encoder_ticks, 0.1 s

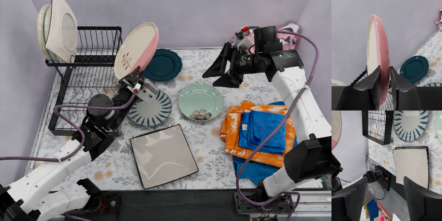R joints 9 89 93 -52 -44 35, 327 -113 316, 36 76 -54, 7 -60 -80, 59. L joints -40 56 45 20 -9 42, 310 109 376, 85 -50 17, -28 -71 -65, 12. Camera -185 18 964, 52 2 -86, 0 -100 -2
2155,3061,3106,1456,1544,2441,59,1588,2687,2563,2281,1944,2529,12

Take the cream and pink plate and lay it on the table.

2169,3096,3213,1409,1543,2506,60,1535,2708,2488,2357,2009,2611,0
